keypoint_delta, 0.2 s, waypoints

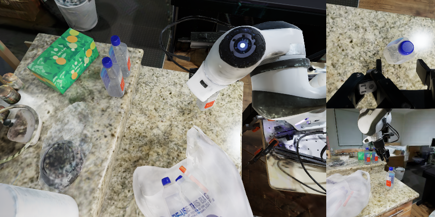R 157 570 385, 5 91 42, 100 -3 -6, 56. Camera 808, 1 90 44, 100 -1 0

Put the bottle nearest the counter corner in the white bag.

R529515492490487516482493524
